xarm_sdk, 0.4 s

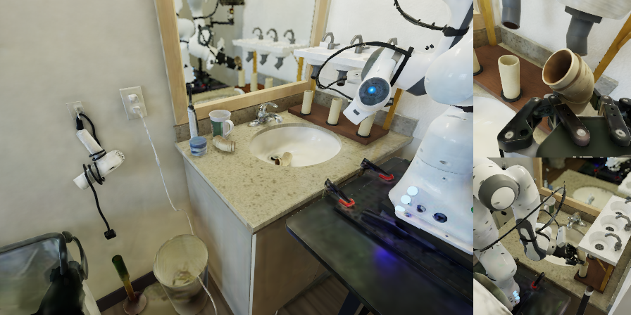R 350 -232 161, 46 -79 -41, -80 -57 20, 50. Camera -159 633 489, 74 -40 -55, -48 -88 -1
arm.set_servo_cartesian([350.1, -232.5, 161.3, 154.0, -63.1, -30.8])
arm.set_gripper_position(479)

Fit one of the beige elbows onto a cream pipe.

arm.set_servo_cartesian([346.4, -250.8, 151.1, 155.3, -63.8, -32.9])
arm.set_gripper_position(89)
